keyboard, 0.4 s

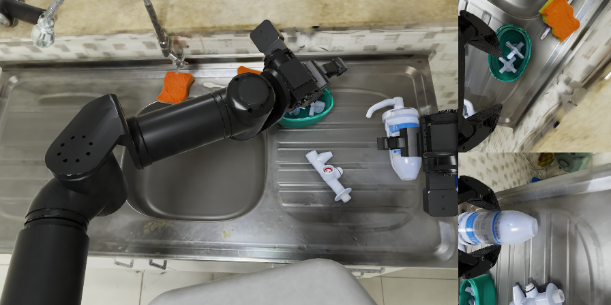R 306 779 332, 7 92 39, -100 7 1, 65. L 132 732 457, 34 82 45, 78 -51 35, 92. Camera 852, -10 92 38, 99 10 0

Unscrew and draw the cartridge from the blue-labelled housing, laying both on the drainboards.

R> a46 r14 w29 i10 q18 x41
